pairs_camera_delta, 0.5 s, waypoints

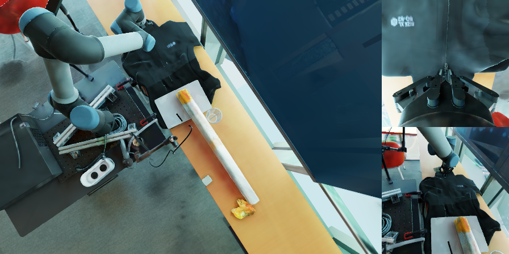R -279 -565 1299, 0 9 100, -84 53 -5, 15. Camera 1302, 0 -9 -100

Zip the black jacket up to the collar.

position x=-14 y=-28 z=+3 rotation rx=+0.1 ry=+0.1 rz=+0.4 grip=-12
